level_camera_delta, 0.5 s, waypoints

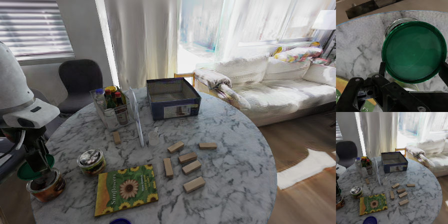R -367 383 275, -7 100 -4, -60 -1 80, 79. Camera 504, 0 57 82, 100 -1 0

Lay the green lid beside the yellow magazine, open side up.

R587526438500538499460
